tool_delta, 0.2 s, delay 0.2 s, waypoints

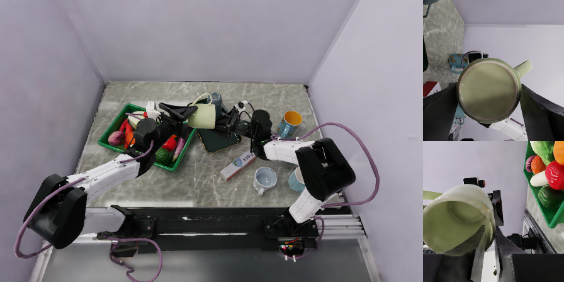R 7 635 454, -92 3 40, 1 100 -6, 15. L -55 596 462, 56 4 82, 5 -100 2, 85. Camera 863, 2 86 51, 100 -2 0

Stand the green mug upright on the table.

R507496506500503495485 L501502500499500497458
